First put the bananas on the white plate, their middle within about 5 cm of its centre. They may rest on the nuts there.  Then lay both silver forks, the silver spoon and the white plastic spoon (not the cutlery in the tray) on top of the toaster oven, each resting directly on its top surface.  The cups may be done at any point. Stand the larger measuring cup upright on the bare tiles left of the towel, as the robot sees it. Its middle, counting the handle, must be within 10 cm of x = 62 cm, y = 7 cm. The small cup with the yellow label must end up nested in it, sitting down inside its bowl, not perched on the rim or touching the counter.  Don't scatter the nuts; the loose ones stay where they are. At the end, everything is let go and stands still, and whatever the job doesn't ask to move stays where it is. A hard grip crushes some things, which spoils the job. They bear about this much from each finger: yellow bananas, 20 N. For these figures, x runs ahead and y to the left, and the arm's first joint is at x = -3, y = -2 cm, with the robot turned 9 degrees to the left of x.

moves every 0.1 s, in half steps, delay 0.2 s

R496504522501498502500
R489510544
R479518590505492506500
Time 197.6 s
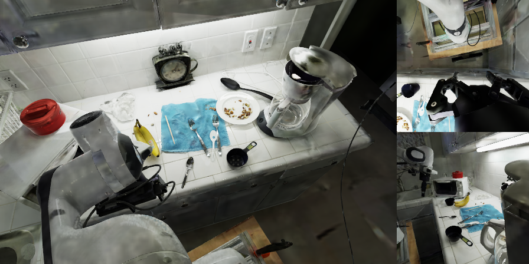C556 R456669291522595476405515472084e502567213

R472524629507488510500
R466530661509484513500
R463534681510480515500
R459538690511476517500
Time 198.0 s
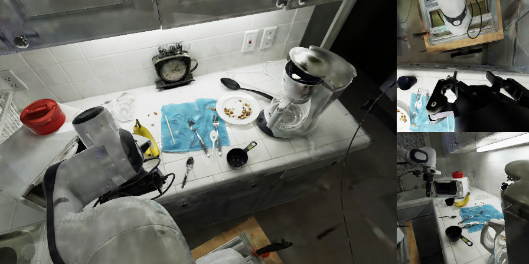C556 R451673308517597484406511467084e497564223

R457538696511474517500
R455538696512474519500
R455538696514474518500
R459538690512478514500
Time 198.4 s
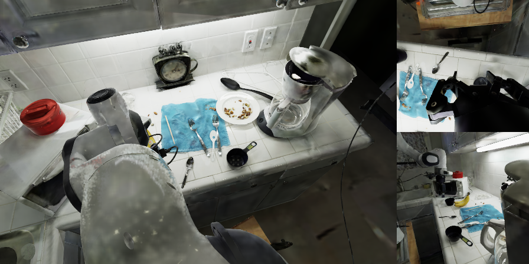C556 R445678330509599492410505457084e491562239

R460536683511480512500
R465530655507484510500
R470524628504488507500
R479514585503492505500
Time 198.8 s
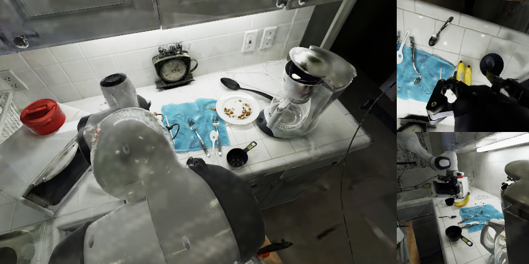C556 R440683355502600499414501449084e485564257

R486504555502496504500
R491496531
R495490521
R497490515
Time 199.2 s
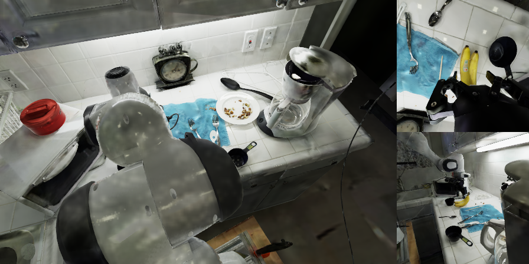C556 R438686363501600500416501446084e482567266

R498490514
R499494512
R499498507
hold
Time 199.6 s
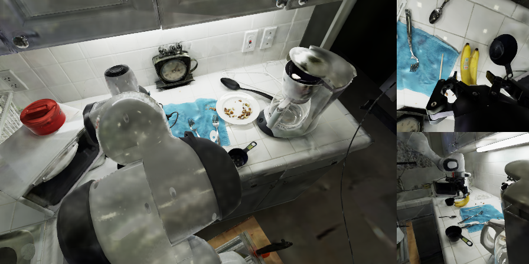C556 R438685365501600501416501446084e482568266

hold
hold
hold
hold
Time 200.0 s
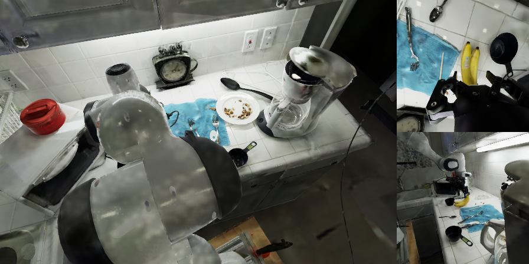C556 R438685366500600500416500446084e482568267

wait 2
R499514498
R499530498
R497554499
R496572502
R496582502
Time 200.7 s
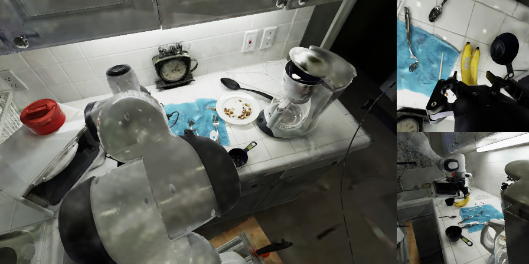C556 R438688365500600499416500446084e481569269

R497582499
R498568496
R500552496
R501530497
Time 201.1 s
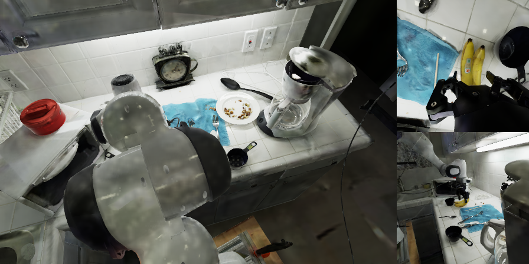C556 R437699366500600498416499446084e479571274

R503514496
R502504495
R502500495
R502500495
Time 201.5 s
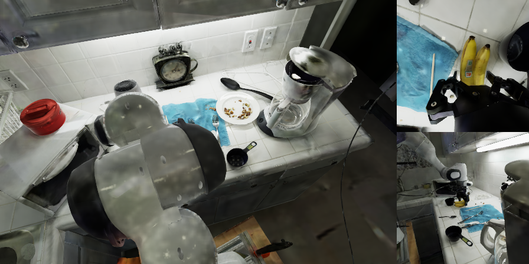C556 R437703366500600498416499446084e478573277

R502500495
R503500494
R503500492
R503498494
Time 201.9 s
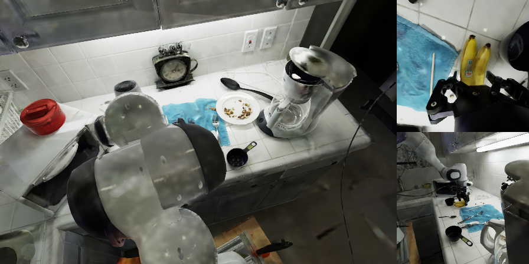C556 R437703366500600499416499446084e478573276

R503494494
R503494496
R501494497
hold
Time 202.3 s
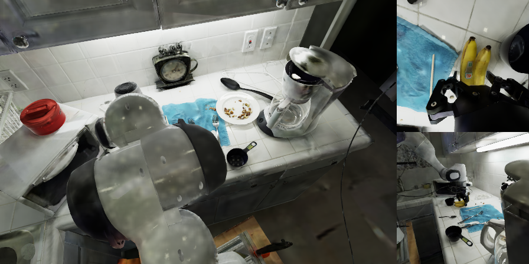C556 R437703366500600500416500446084e478572276

hold
hold
hold
hold
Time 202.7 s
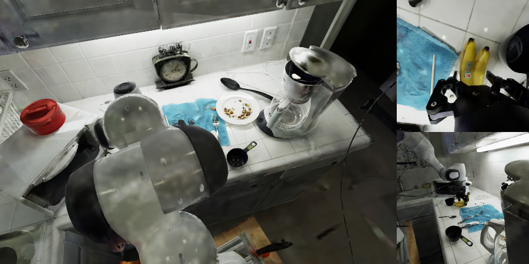C556 R437703365500600500416500446084e478572275

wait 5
R501502502500502500482
R501502502500502500482
R501502502500502500484
R501502502500500500493
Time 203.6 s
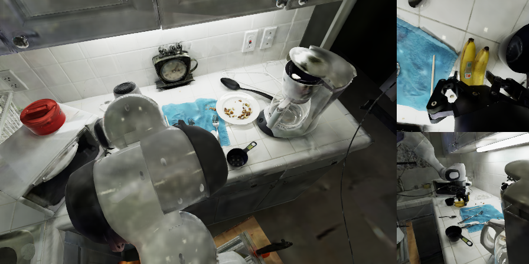C556 R437703365500600500416500446069e478572275

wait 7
R498482501
R498462501
R498442501
R498422501
R498426501
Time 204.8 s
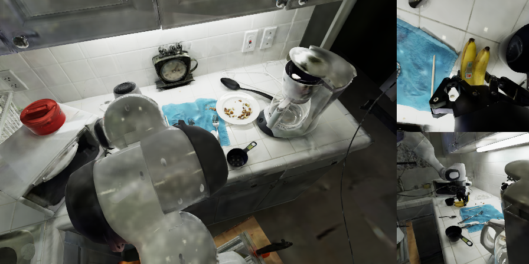C556 R437702365500600500415501447066e479571274

R498438501
R499456498
R499468498
R499474498
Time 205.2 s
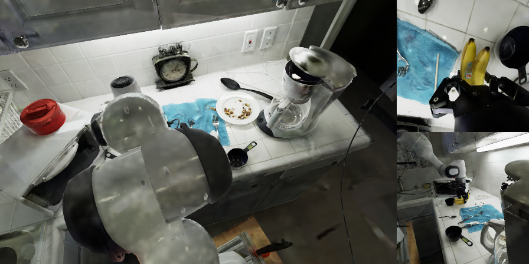C556 R437696366500600501415501447066e479570272

R497474499
R497476499
R497480499
R497488499
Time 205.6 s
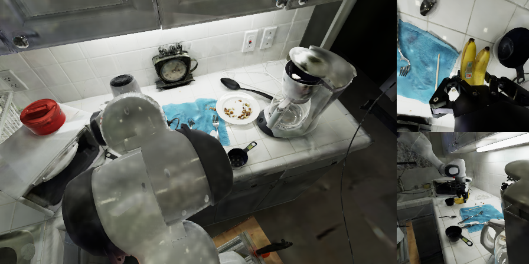C556 R437694366501600501415501447066e480570271

R497496499
R497502499
R497504499
R497504499
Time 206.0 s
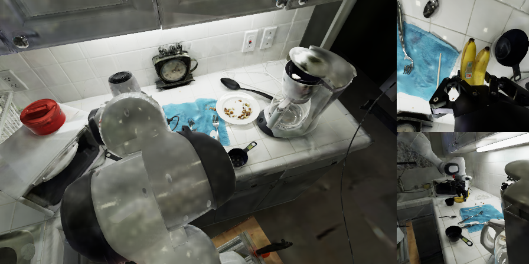C556 R438692366501600501415501447066e480569270

R497504499
R497504499
R497504499
R498504501
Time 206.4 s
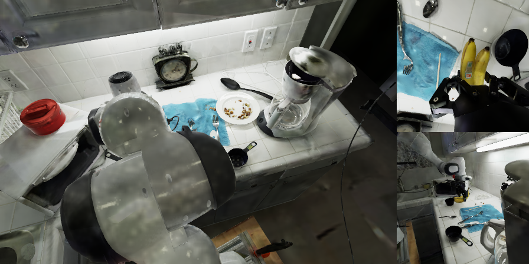C556 R437692366500600501415501447066e480569270

R498504501
R498504501
R498504501
hold
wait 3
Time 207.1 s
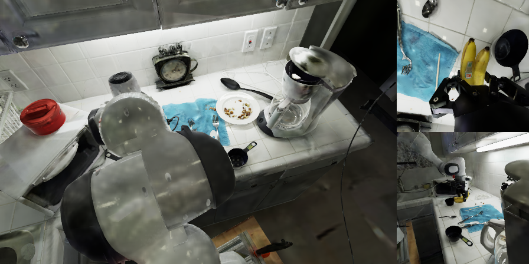C556 R437693365500600500416500446066e480569270

hold
R518498513500504500500
R536496522500506500500
R575492540500512500500
R605488556500518500500
R628486564500524500500
R637484569498526501500
R634482568497530499500
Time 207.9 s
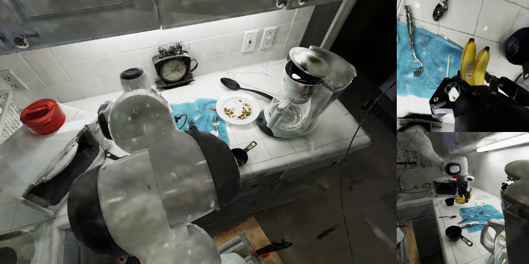C556 R452691373500600501411500455066e483570272

R632482569497532499500
R630482568497536499500
R629482571497538499500
R631482570497540499500
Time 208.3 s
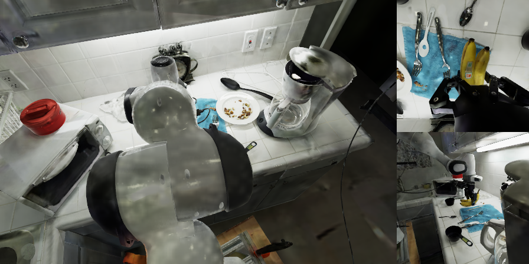C556 R471688382500600501405500469066e487571275

R632484572497542499500
R631486574497544499500
R631486574497544499500
R632490576497544499500
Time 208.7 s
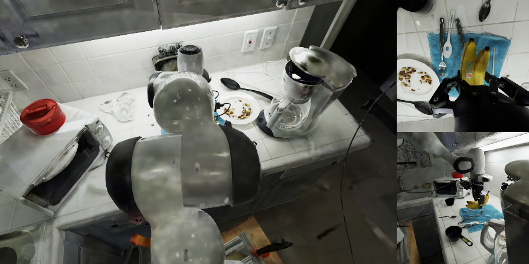C556 R494685393499600501401499490066e491574281

R633494578496544497500
R635500579496542497500
R636504580496540497500
R633518580497536499500
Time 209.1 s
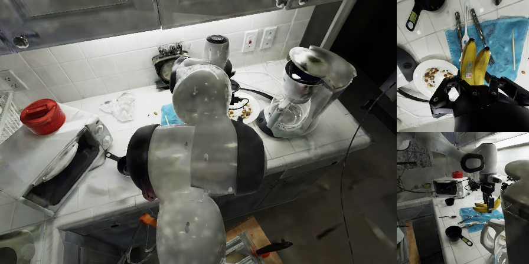C556 R512683401499600501400499508066e495579288

R632528581497534499500
R608546570496528497500
R587558559496522497500
R551566541496516497500
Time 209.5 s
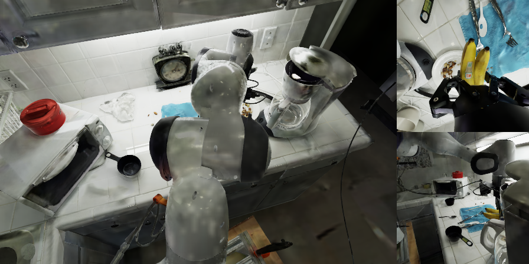C556 R531686411499600501403499523066e500588298

R526568529496512497500
R512556519498508496500
R507542514500508496500
R509522513501506497500
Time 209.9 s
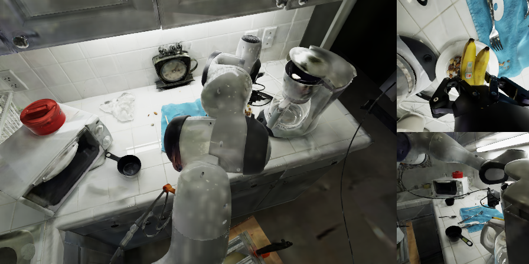C556 R536698415499600499404499528066e503596305

R508508512501506497500
R507502510501506497500
R508502507501506497500
R507502505501506497500
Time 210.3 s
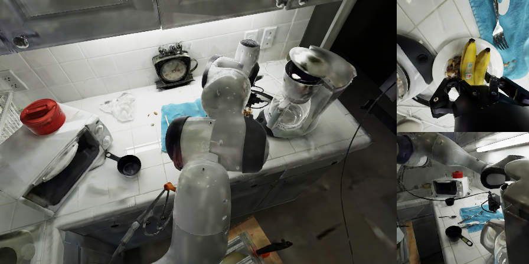C556 R537699415499600499404499528066e503598306

R507502505501506497500
R507502505
R507502505
R506502503
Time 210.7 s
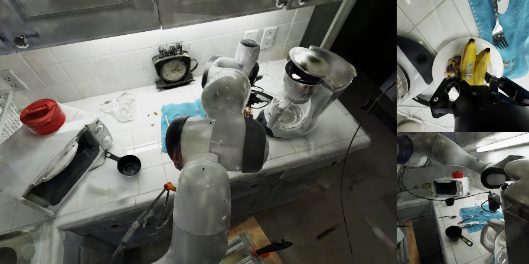C556 R537699416499600500405499530066e503599306

R505502502
R504500500
hold
hold
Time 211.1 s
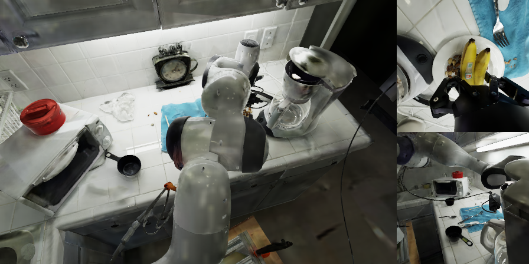C556 R537699416500600500405500531066e503599306

hold
hold
R499500498499498498518
R499500498499498498518
R499500498499498498516
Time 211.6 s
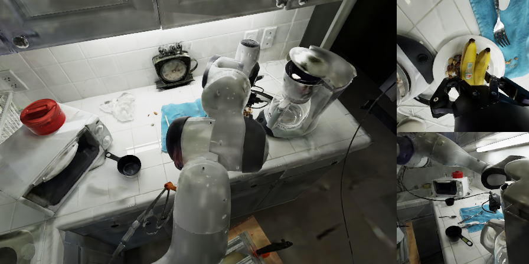C556 R538699416500600500405500531067e503599306

R501502497500498500508
R502504495
R502504495
R502504495
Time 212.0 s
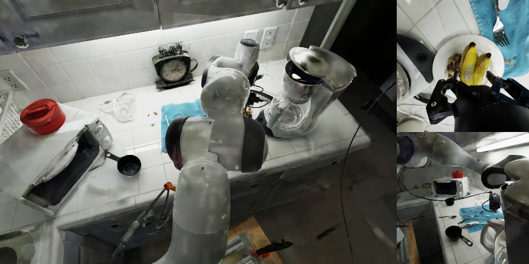C556 R537699417500600500405500531084e503599306

R500504496
R500504496
R500504496
R500502496
R501482497
R499460498
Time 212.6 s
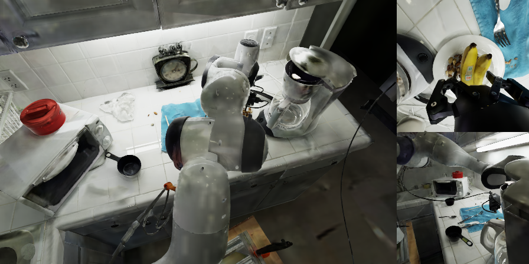C556 R538700416500600500405500530084e503599306

R497436499
R496418497
R482406482496494502500
R467402467496486502500
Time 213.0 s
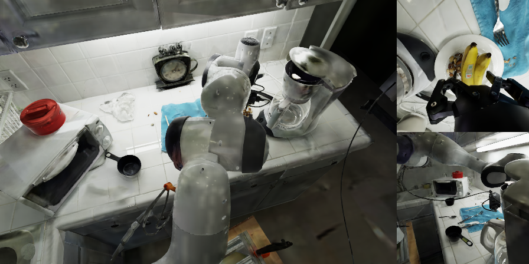C556 R538695417501600502405500530084e503597305

R432418434496472502460
R399436404496458502460
R370468371495446503460
R357492353496436502460
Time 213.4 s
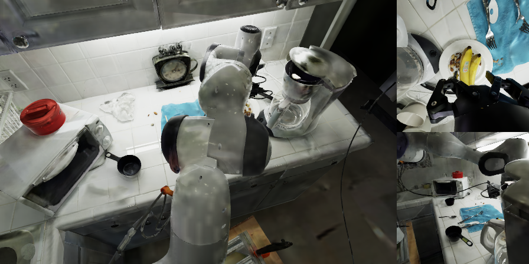C556 R533683413501600501402501519073e501589299

R357514344498432501465
R359528341501430502474
R368538345501436502483
R379540353501442502491
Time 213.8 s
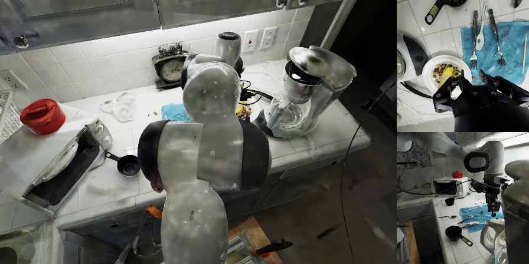C556 R512685396501600499401501485038e495577286

R404534381503458501500
R426526405503470501500
R460510440503482501500
R482496464503492501500
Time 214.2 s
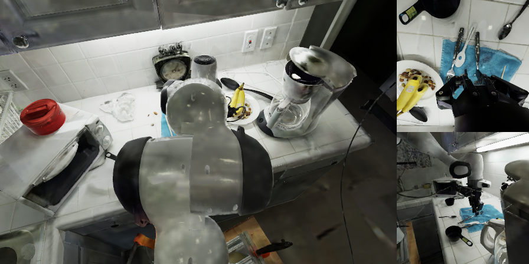C556 R494693378500600499409500460029e492570275

R496488484
R498486492
R500488496
R500488496
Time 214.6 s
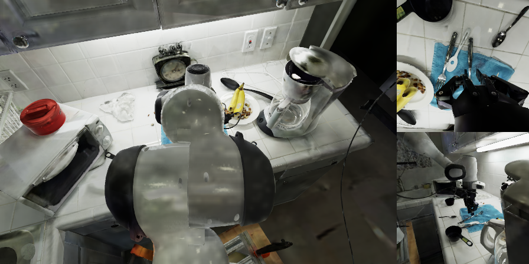C556 R493694375500600499409500457029e492569272

R500490496
R500492496
R499496498
hold
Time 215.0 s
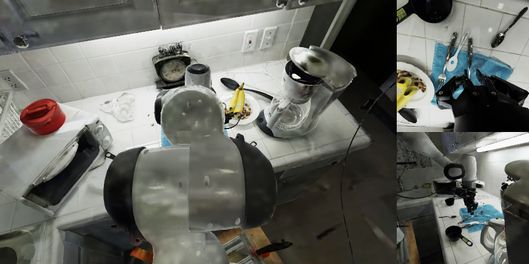C556 R493692375500600500410500457029e492569271

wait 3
R501520502
R503538501
R503548501
R504552503
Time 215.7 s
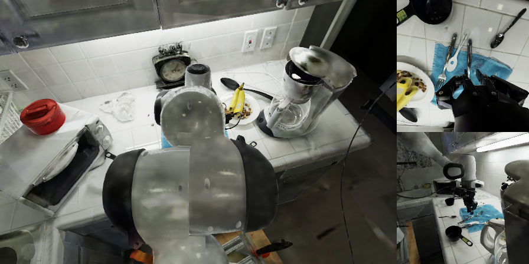C556 R493693374500600501410500457029e492568271

R503546505
R501538506
R502524508
R502516508
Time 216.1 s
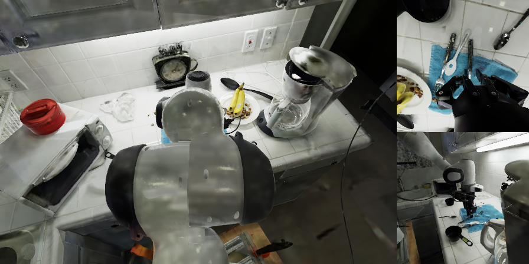C556 R493699373500600500409501457029e492569273

R500510509500502500471
R499508507500502500471
R499508507498502501473
R501508506498502501482
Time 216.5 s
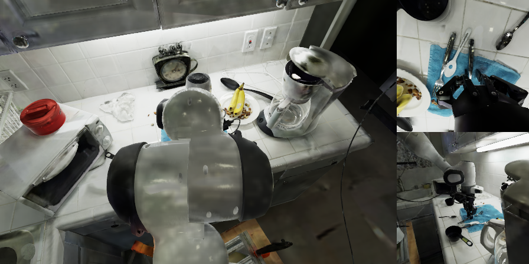C556 R493700373501600500409501458018e492570274

R499508507498502501489
R499508507498502501489
R499508507498502501489
R499508507
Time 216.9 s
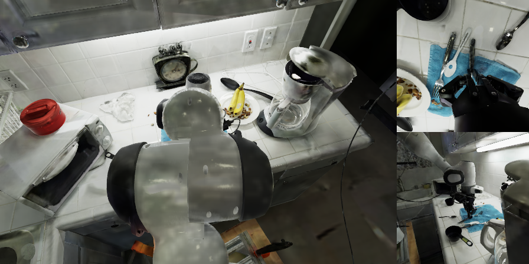C556 R493700374500600500409501458012e492570274

R501508506
R500508504
R500506504
R500486504
R500466504
R500448504
R498428501
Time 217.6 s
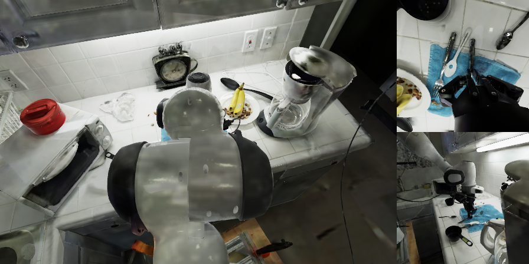C556 R494700374500600500409500458012e492570274

R496436497
R497446490
R497460486
R496470484
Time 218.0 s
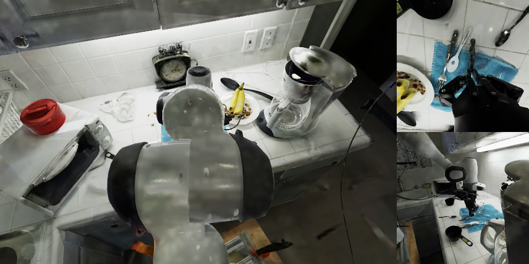C556 R494695376500600500409500458011e492570274

R496472484
R496472484
R497474486
R498480488
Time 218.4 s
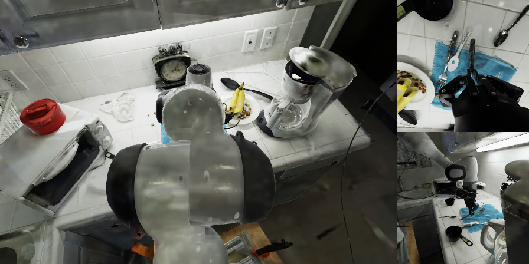C556 R494693376500600500409500458011e492569272

R497490490
R498500492
R499506494
R500508496
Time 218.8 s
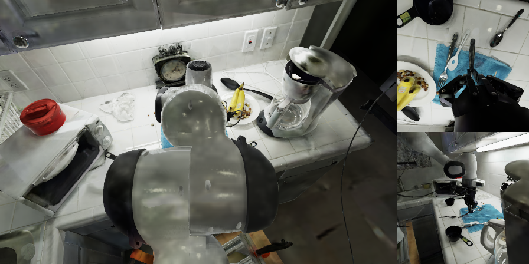C556 R493690375500600500409500459011e492568270

R500506500
R499502503
R500500504
R501500506
